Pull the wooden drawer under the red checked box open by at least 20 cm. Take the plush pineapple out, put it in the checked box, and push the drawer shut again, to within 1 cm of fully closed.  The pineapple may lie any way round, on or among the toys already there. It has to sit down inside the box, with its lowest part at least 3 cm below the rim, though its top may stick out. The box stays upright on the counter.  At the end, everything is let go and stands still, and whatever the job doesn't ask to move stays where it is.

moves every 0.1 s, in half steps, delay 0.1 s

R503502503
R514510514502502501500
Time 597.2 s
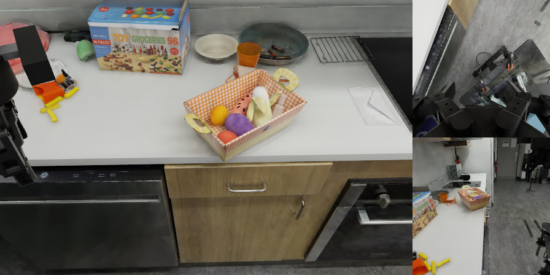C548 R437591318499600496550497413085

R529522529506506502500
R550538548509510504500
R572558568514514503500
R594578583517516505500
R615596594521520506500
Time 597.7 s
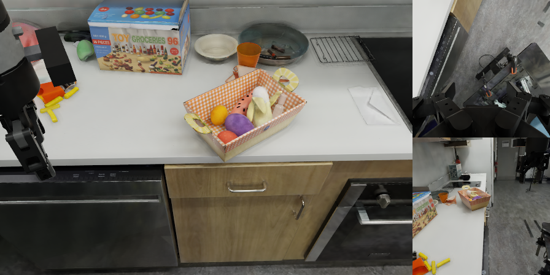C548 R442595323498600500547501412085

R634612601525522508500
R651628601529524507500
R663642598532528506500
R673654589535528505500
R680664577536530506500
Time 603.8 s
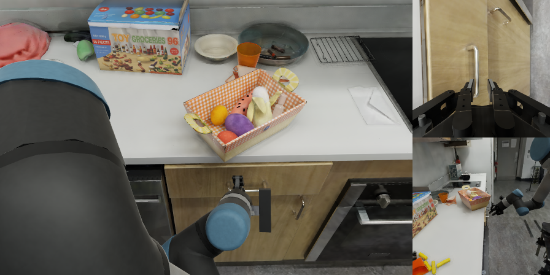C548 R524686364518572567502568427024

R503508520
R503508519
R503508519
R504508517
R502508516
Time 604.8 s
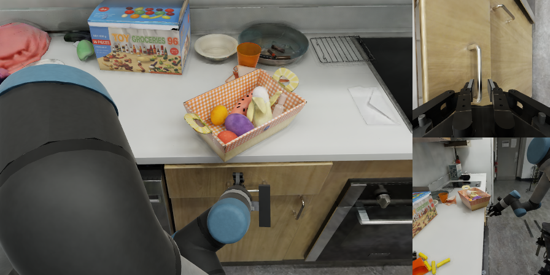C548 R525688368518572567502568427024

R503504510
R503504510
R503504510
R503504510
R503504510
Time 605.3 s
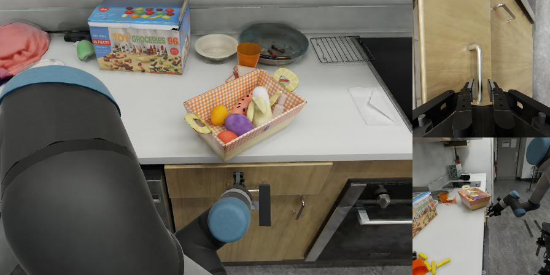C548 R525689369518572567502568427024

R503504510
R501506509
R501504509501500498476
R501504509501500498476
R501502507501500498476
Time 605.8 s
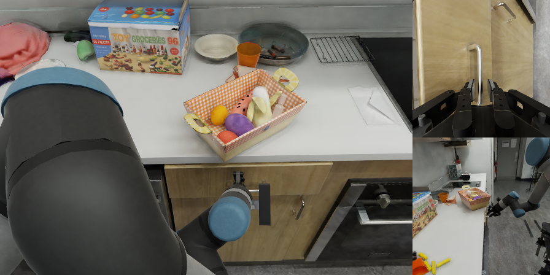C548 R525690369518572567502568427024

R502502505
R500502504500500500486
R498498499500500500492
R498498499500500500492
R498498488498500499492
R499498476496502499492
R499498465494502498492
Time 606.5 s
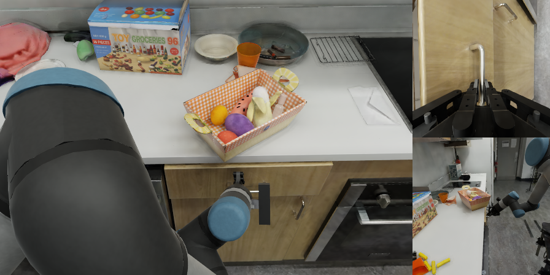C548 R525689370519571567502568427008

R500498457493502495492
R499498454491502494492
R500498452491502494492
R500498451491504494492
R500498451491504494492
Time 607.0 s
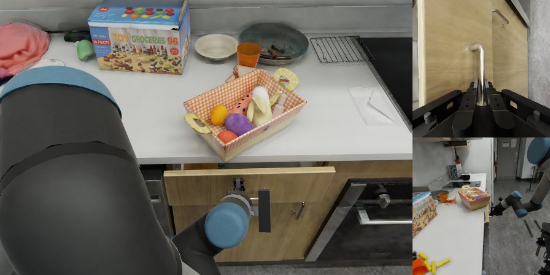C548 R525690363521573565503566425008

R500498451493504495492
R500496451493504495492
R500496451493502495492
R500496451491502494492
R500496451491502494492
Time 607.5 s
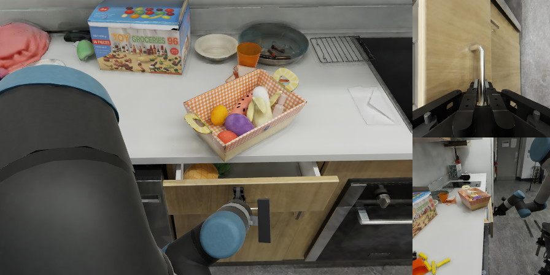C548 R526690356524575562503563422008

R500496451491502494492
R500496452491504494492
R500494452493504495492
R500494452493504495492
R500494452493502495492
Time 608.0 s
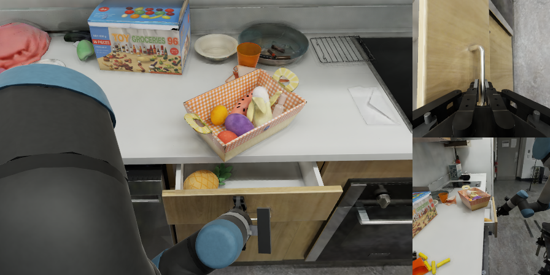C548 R526690348527577558503559420008

R500494452493502495492
R500494452491502494492
R500494452491502494492
R500494452491502494492
R502492453493502495492
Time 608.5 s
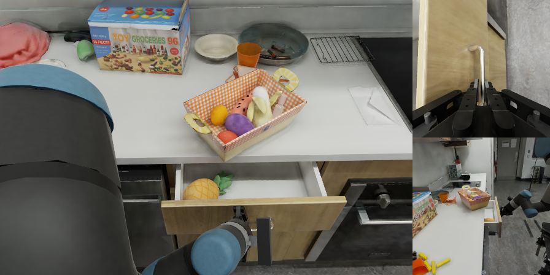C548 R526690341529579554503556417008

R502492453493502495492
R502492453493502495492
R502492453493502495492
R500492452494502493492
R501492455496502494492
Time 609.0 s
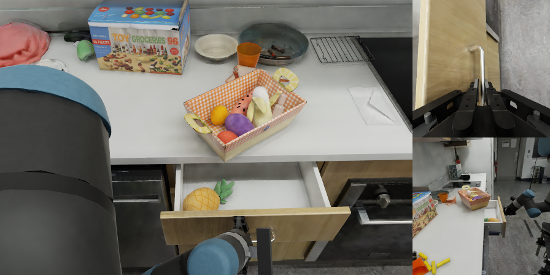C548 R527690333532580550502552415008

R501492466
R500492468
R499492470497500497492
R500492472
R500492474
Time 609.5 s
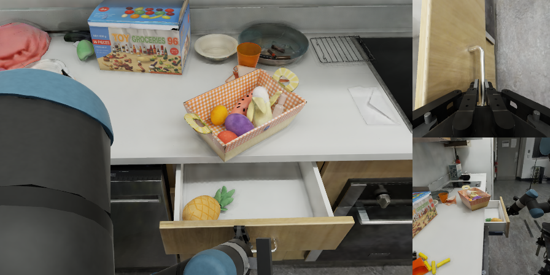C548 R527690327533581548502551414008

R500492474497500497492
R499492476
R500492478
R499492480
R499492482499500497492
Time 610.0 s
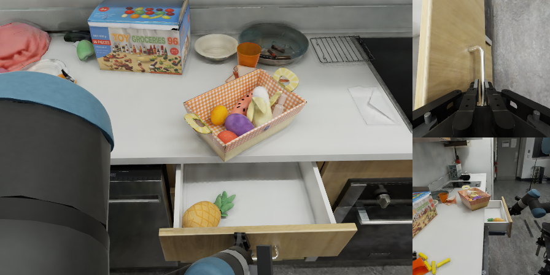C548 R527690323534581547502549413008

R500492485
R499492487
R498492488498500499492
R500492489
R499492491
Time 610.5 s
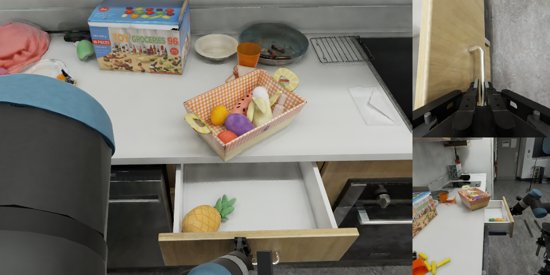C548 R527690320535582546502549413008

R499492493
R499492493499500497492
R499492493
R498492495
R500492496
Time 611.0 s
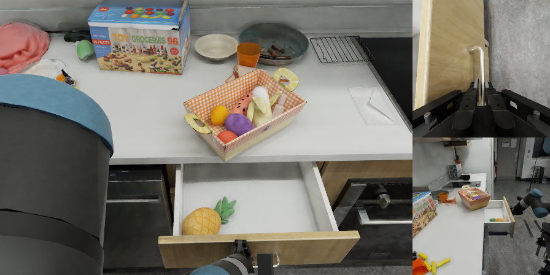C548 R527690319535582545502548412008

R500492496
R500492496
R498492495
R498492495
R498492495499498497492
